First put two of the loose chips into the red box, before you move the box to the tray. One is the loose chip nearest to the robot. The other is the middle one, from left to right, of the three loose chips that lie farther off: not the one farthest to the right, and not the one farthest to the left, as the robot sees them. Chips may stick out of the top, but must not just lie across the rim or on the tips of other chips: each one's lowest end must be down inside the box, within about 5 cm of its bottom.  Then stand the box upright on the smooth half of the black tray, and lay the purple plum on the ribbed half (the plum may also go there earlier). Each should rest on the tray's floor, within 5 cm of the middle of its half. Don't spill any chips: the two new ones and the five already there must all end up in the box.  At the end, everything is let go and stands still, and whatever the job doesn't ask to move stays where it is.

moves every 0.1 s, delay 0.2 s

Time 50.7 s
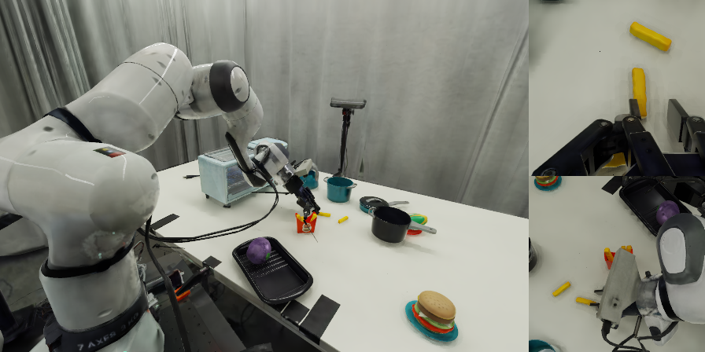C522 R554623461567570475468497405031e466506394

R508507508503499499500
R507506508503499500500
R507505508504499500500
R507505507503499500500
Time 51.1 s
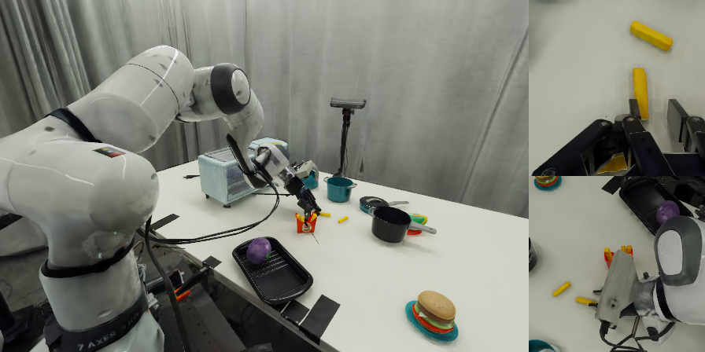C522 R554624462567570475468497405031e467507394

R506505507503499500500
R505504505503499499469
R503503504502500499469
R502502502501500499473
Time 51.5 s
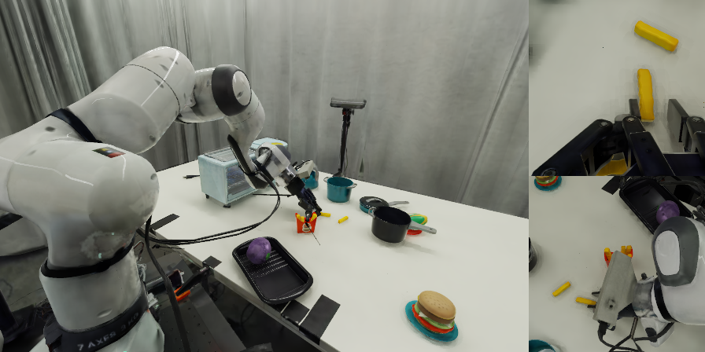C522 R556625463567571477469499405028e467507394

R500500502501501499482
R500500501501501500488
R499500500501501500488
R499500499500500500488
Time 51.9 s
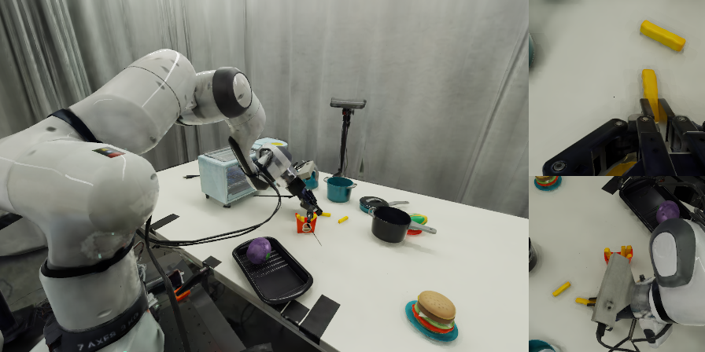C522 R556625464567571478469500405012e468508394

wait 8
R499496499
R499492499
R497483497501500504490
R496475495503500509490
R492466489505499516490
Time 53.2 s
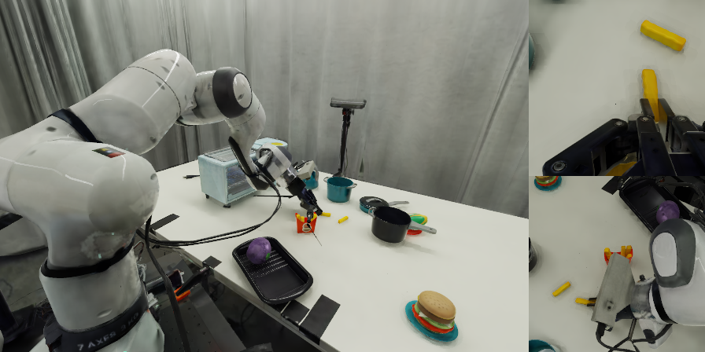C522 R556624464567571479469501405012e469506393

R489460484507499523490
R485455478508498527490
R482452475508497528490
R477451473509496528490
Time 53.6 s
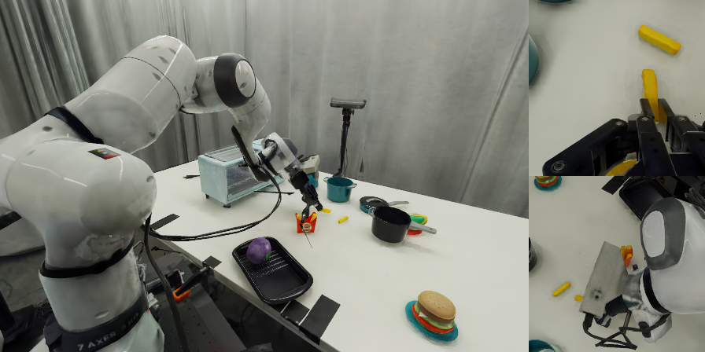C522 R556616462552584484467502406012e473496386

R474452472509496528490
R471453472509495528490
R471454471509495527490
R471456470509495526490
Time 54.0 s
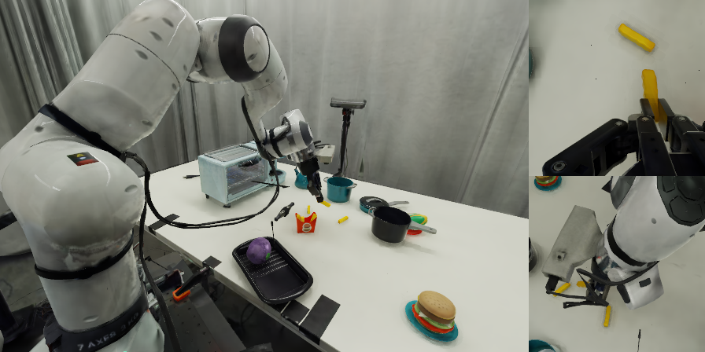C522 R553605456530595493467503406012e479484375

R471457468508495526490
R469459466508494526490
R468460465508494526490
R467471464509494526490
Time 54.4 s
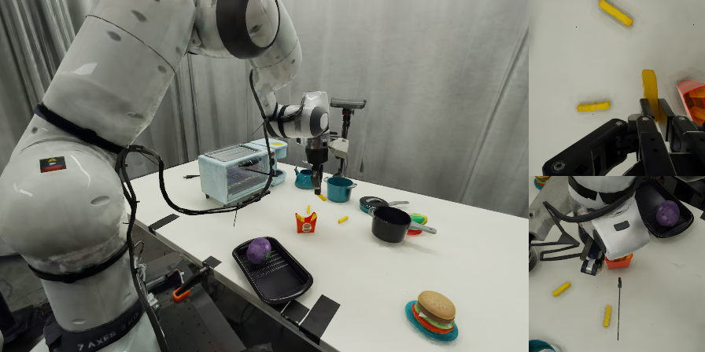C522 R547594449504600504467505406012e482475362

R468481465509494524490
R472490472507494519490
R477500480505495516490
R480505489505495513490
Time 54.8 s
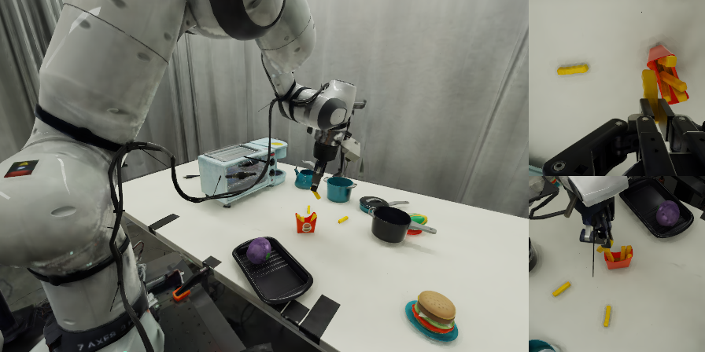C522 R542589440480597513467506406012e485470352

R483507495505495512490
R487507498505495511490
R490506499504495510490
R492504500504495509490
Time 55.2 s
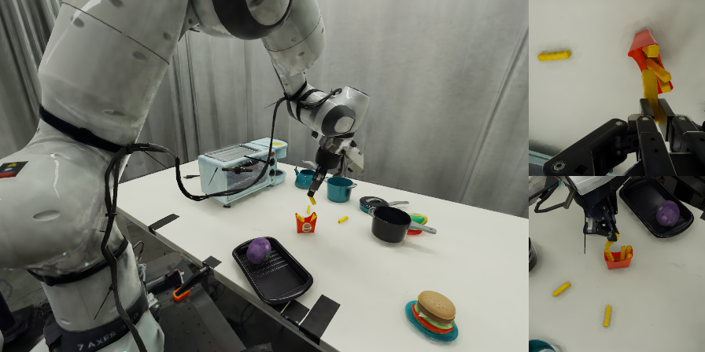C522 R538592436470594517467506406012e487471350

R494502503504495508490
R495502504504496508490
R496501505504496508490
R496498505504496507490
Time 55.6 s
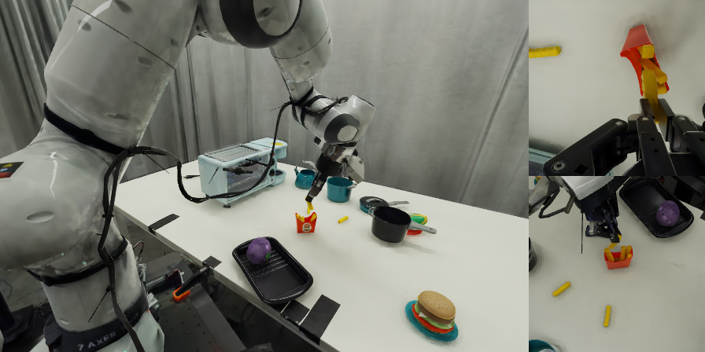C522 R537596435465592518467506406012e490473349

R497496505504496505490
R497493505503496504490
R496492505503496504490
R496491504503496503490
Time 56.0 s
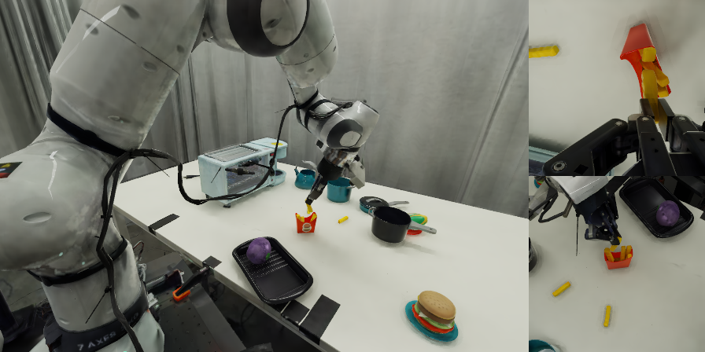C522 R537597435462591519467506406012e492475349

R496491504503496503490
R497493503502497502490
R499496501501498502490
hold
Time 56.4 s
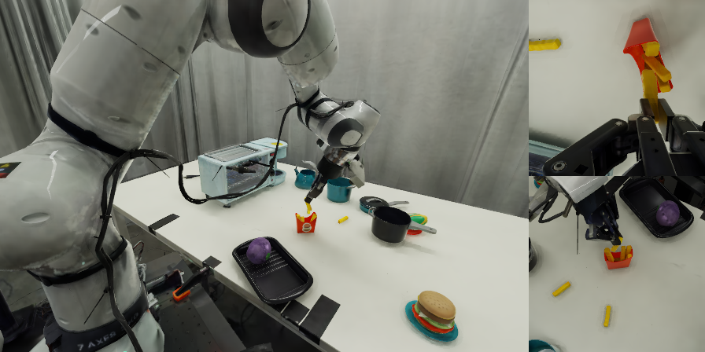C522 R536595436460589520469507405012e492475349

hold
hold
hold
hold
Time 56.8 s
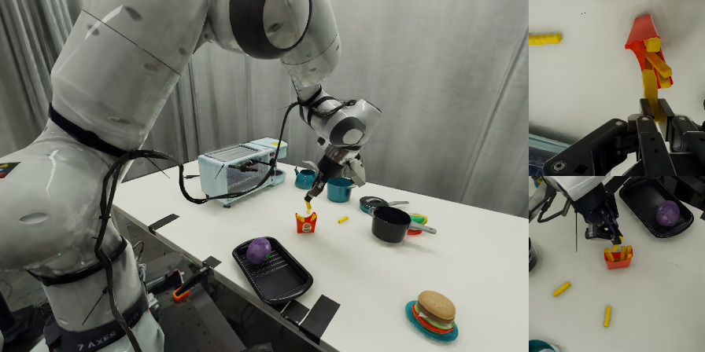C522 R536595436459589520470507405012e493476349

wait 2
R500506501500499503490
R499513502499498506490
R500521502500498505490
R502526502500499503490
